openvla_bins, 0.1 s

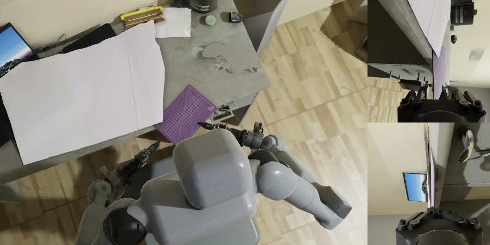R 62 4 1818, -95 -31 8, 1 22 98, 2. L -102 87 1778, 69 -63 35, 15 -35 -93, 41. Camera 1781, 0 -21 -98

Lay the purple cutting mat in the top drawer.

128 129 128 127 127 125 0 128 128 128 128 128 128 114
